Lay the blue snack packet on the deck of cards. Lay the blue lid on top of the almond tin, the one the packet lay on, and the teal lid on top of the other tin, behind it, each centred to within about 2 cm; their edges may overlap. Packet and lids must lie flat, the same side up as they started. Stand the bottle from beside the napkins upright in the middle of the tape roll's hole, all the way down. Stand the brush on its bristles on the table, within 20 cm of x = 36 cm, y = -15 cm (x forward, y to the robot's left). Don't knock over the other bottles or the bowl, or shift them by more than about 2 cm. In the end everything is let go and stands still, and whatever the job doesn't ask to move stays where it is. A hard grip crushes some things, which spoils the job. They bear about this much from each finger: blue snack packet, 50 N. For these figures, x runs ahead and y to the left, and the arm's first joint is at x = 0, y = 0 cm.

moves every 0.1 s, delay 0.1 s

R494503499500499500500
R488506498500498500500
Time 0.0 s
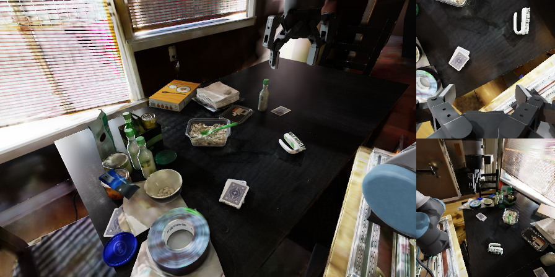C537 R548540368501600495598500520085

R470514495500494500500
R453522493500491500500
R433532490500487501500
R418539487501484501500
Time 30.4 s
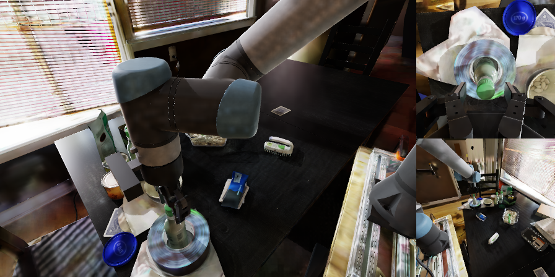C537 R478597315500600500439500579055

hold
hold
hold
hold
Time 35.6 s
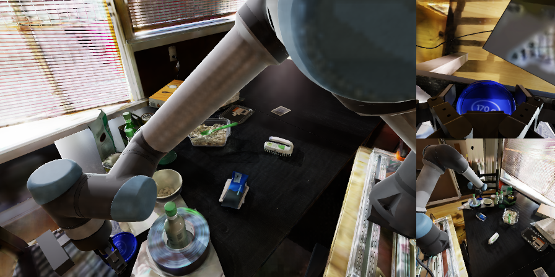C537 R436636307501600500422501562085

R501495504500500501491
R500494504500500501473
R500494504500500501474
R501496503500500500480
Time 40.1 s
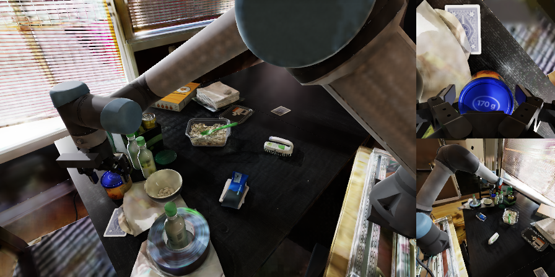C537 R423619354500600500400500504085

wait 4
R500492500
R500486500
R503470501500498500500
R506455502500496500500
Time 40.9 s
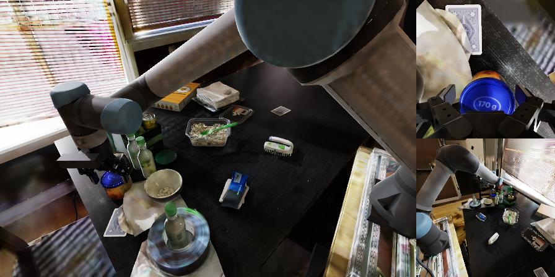C537 R423618354500600499400500504085

R521448506500486500500
R535446510500477500500
R553456515500465500500
R566466519500457501500
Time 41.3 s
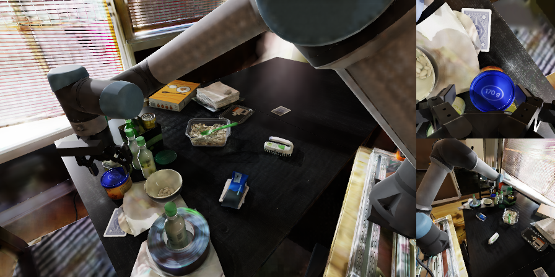C537 R429607356501600499400501491085

R572476526500450501500
R574482532500446501500
R568486542500443501500
R562488550500441501500
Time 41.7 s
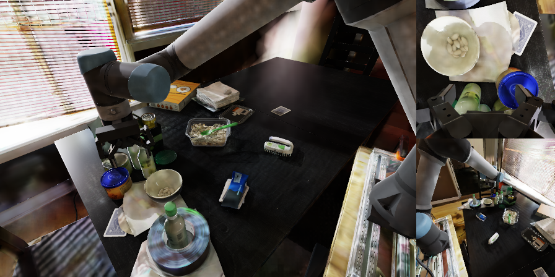C537 R448602364501600499416500446085

R551489561501441501500
R541490569501441501500
R530495576501443501500
R522500580500444501500
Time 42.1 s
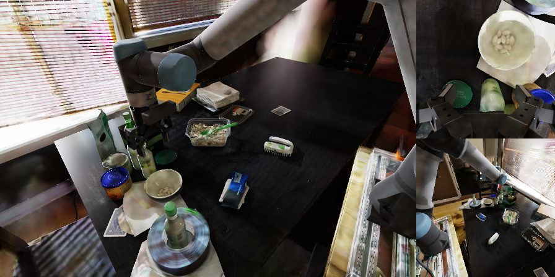C537 R458601377501600499446500416085

R515515573500452501500
R511529566500458501500
R507541549500470500500
R504548535500479500500
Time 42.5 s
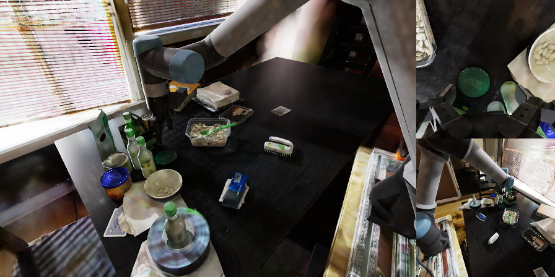C537 R462606394501600499483499401085

R502542521501487500500
R500535513501493500500
R500523507501496501500
R500514504
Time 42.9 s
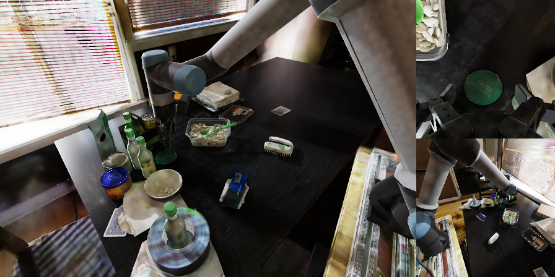C537 R463616399501600500494500400085

R500507502
R500504501
hold
hold
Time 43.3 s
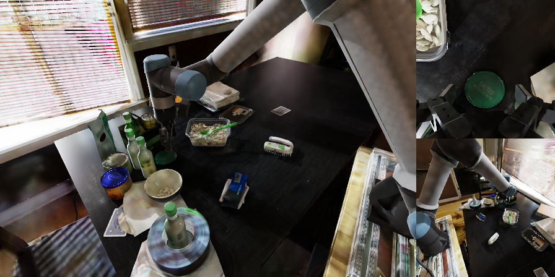C537 R463617399500600500494500400085

hold
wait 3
R500506500
R500513500
R500528500
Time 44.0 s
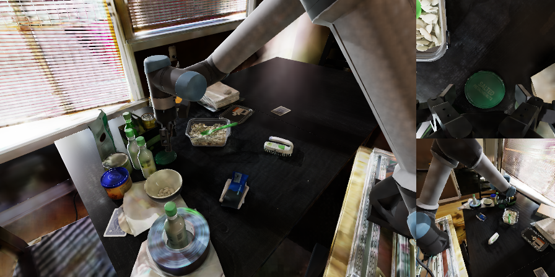C537 R463618399500600500495500400085

R500542500
R500547500
R500548500
R500541500
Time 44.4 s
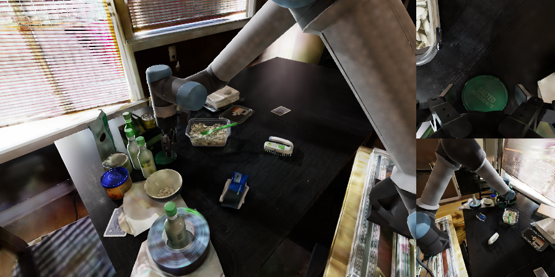C537 R463628399500600500495500400085

R500533500
R499523500
R498515500
R495508501
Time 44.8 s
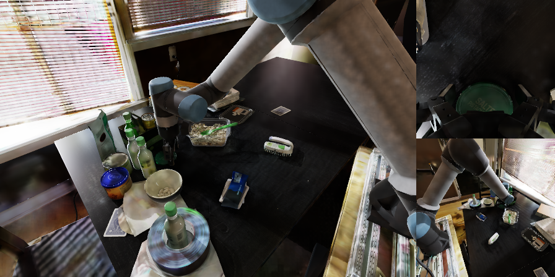C537 R463635399500600500495500400085

R492504501
R491501501
R492500500
R493499499
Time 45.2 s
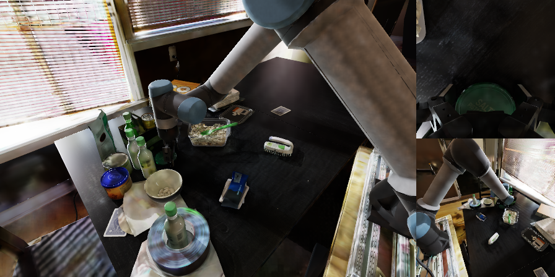C537 R462636400500600500494500400085

R494499499
R495498499499500499492
R496498499499500499492
R496497499499500499474
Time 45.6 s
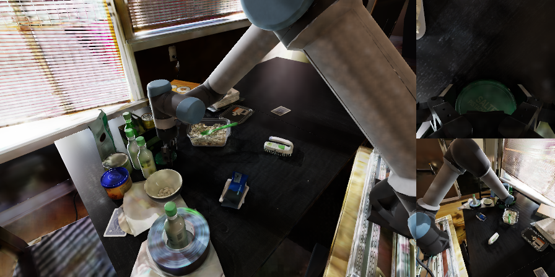C537 R461636400500600500494500400085

R497497499500500500474
R498497498500500500479
R500495496500500500480
R500495497500500500480
R500495497
R499495497
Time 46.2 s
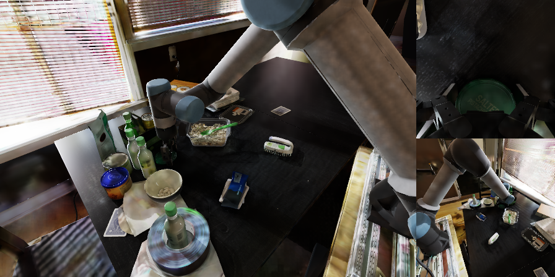C537 R461636400501600499494499400079

R499495498
R498495498
R498496498
R498497499
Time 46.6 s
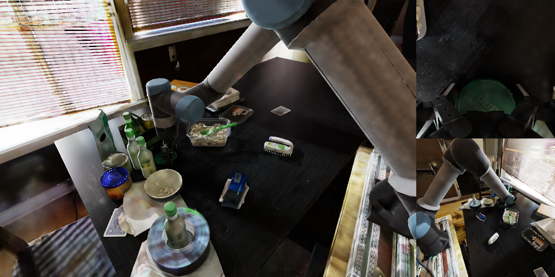C537 R461635399501600499494499400079

R499498499
hold
hold
hold
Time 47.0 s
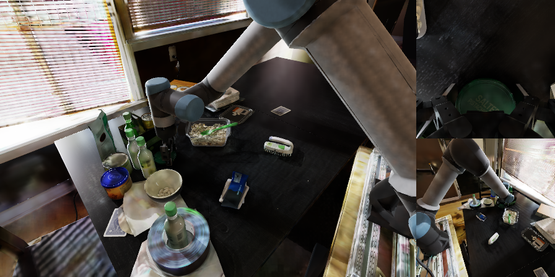C537 R461634399501600500494500400079

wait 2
R502494501
R504487501
R505466501
R506446501
R507423501
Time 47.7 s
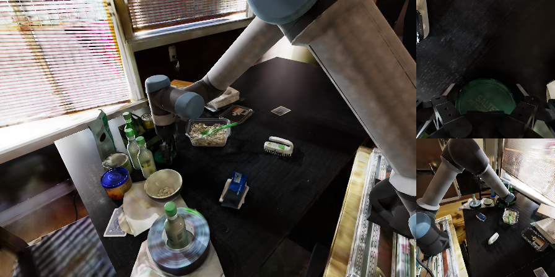C537 R461627399501600500494500400079

R508406501
R504396498500504500490
R500391495501507500490
R486398487502518501490
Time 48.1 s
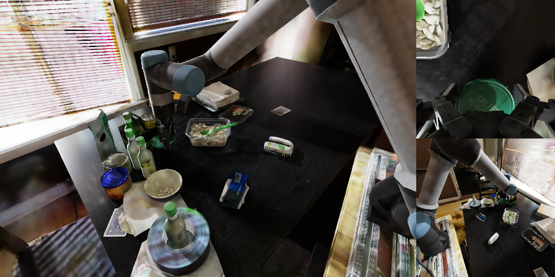C537 R462604398501600499492500400079

R474407478503527501490
R459426468504538502490
R448442461504547502490
R440460456504553503490
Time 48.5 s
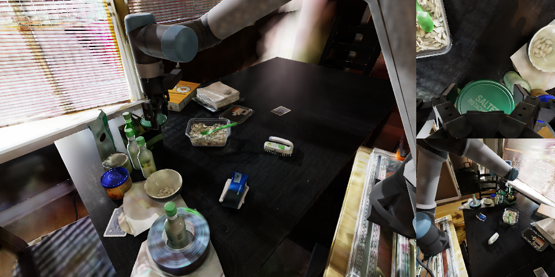C537 R456587393500600502469502405079

R435473453505557503490
R432487451504558504490
R430497450505559504490
R431511451504558505490
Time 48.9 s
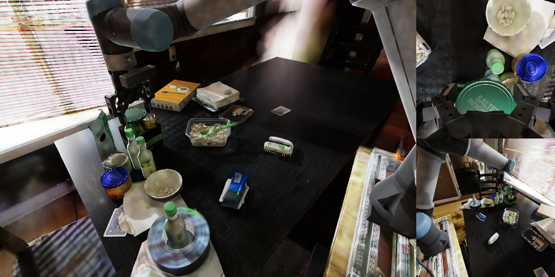C537 R438580380499600506425503434078

R431523453504558506490
R440542461504550505490
R448557469503543505490
R463573481502530503490
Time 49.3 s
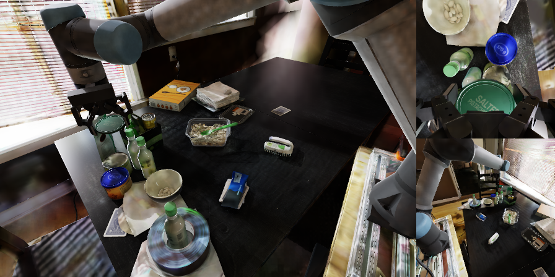C537 R424586371498599510405502468078

R475584492501520502490
R484582504501511501490
R490576513501506501490
R493564520
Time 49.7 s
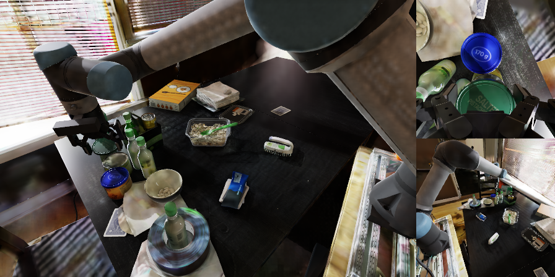C537 R418604370498599511401500484078

R495555525
R497544522
R498535518
R499525512
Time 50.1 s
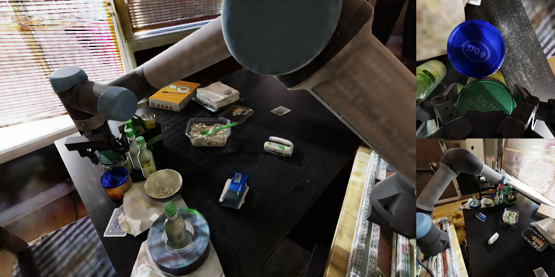C537 R417616375498599512401500485078

R499517508
R500510506500500500514
R500506504500500500507
R500504504500500500507
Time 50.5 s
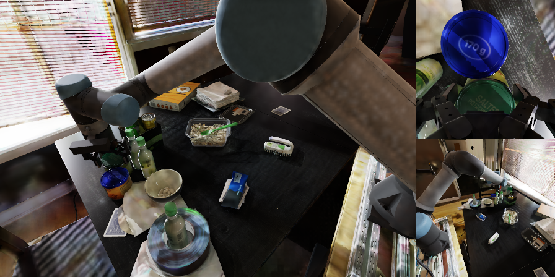C537 R417619375498599512401499485080

R500504503500500499507
R500504503
R500504503
R500504503
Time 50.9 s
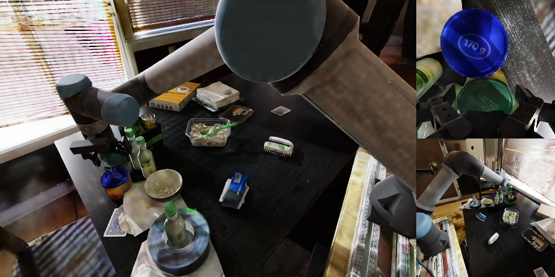C537 R417619376498599512401500485085

R501504503
R501503502
R501502501
hold
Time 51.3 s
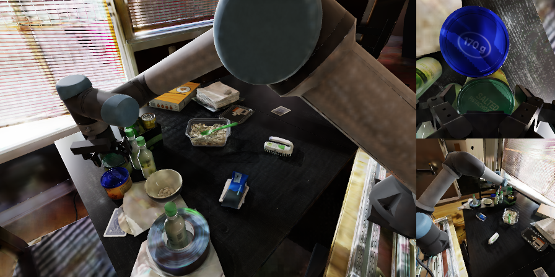C537 R417620376499599512401500485085

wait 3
R500493499
R500487498
R502477488
R503468479
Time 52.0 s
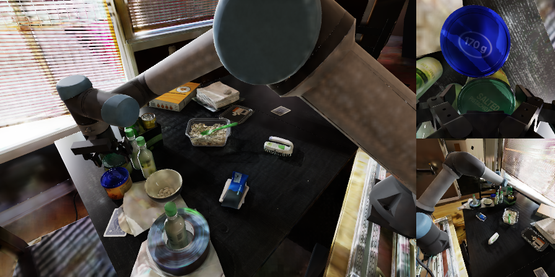C537 R417619376499599512401501485085

R503455475
R503445474
R505435475497500500500
R507427476494500500500
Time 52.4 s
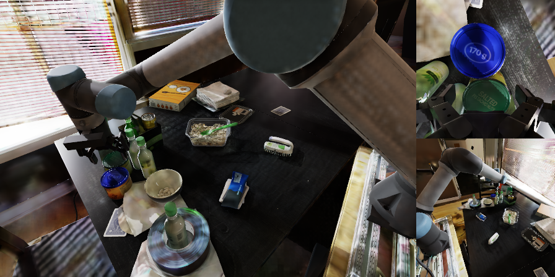C537 R418609371499599512401501485085

R509430476491500500500
R510435476490500499500
R509449480491500500500
R508460484492500500500
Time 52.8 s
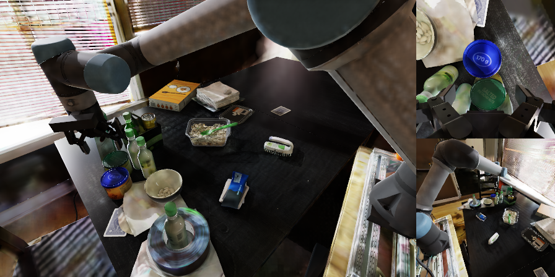C537 R420594366500600504401501485085

R505473489495500500500
R503481494497500500500
R501487497
R500490498
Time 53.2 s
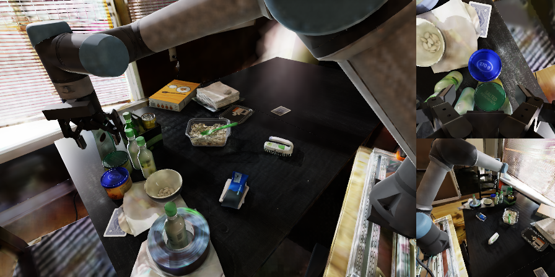C537 R422589363501600500401501485085

R499492499
R499493499
R499494500
R499495500
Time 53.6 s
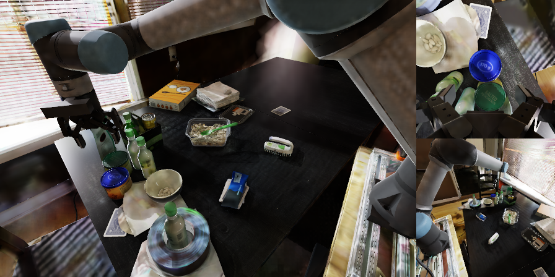C537 R422588363501600500401501485085

R499497500
hold
hold
hold
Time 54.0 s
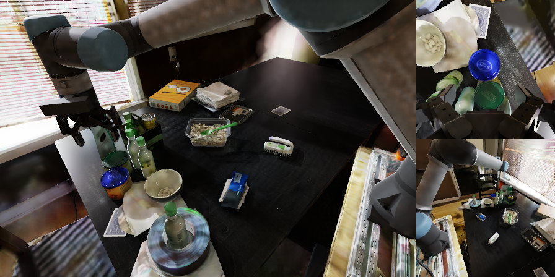C537 R422587363500600500401500485085

hold
hold
hold
hold
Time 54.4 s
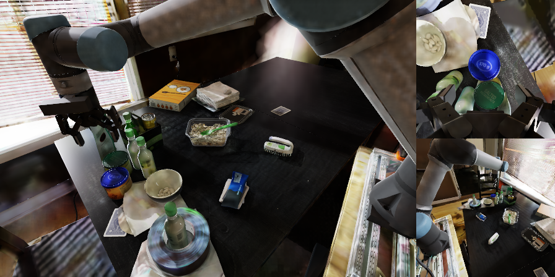C537 R422587363500600500401500485085

hold
hold
hold
hold
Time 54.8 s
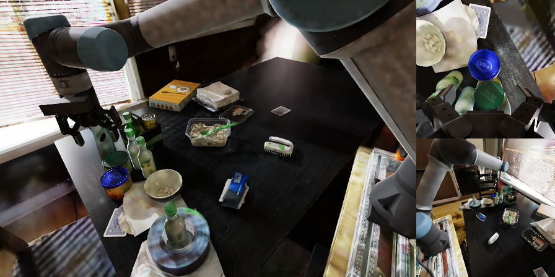C537 R422587363500600500401500485085

hold
hold
hold
hold
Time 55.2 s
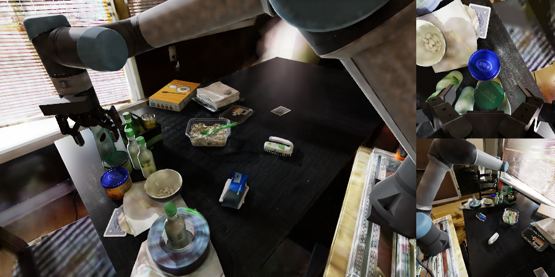C537 R422587363500600500401500485085

done
